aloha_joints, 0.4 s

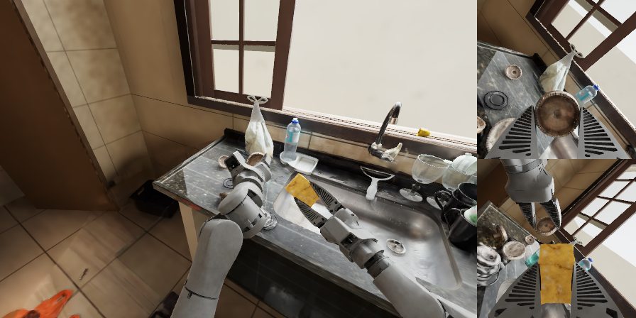R joints -89 -49 1 -121 -11 11 -13, 516 -195 150, 92 39 2, 26 -63 73, 62. L joints 54 -10 28 -122 -41 26 44, 633 -45 185, 94 -18 -30, 7 -74 67, 83. Base. Camera 51 23 583, 84 0 -55, 0 -100 0
[0.942, -0.173, 0.482, -2.122, -0.724, 0.452, 0.775, 0.69, -1.559, -0.852, 0.010, -2.117, -0.187, 0.192, -0.224, 0.51, 0.000, 0.000, 0.000]

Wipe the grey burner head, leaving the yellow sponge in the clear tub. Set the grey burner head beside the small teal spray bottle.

[0.933, -0.171, 0.543, -2.079, -0.721, 0.367, 0.800, 0.61, -1.488, -0.811, -0.066, -2.062, -0.252, 0.216, -0.279, 0.43, 0.000, 0.000, 0.000]
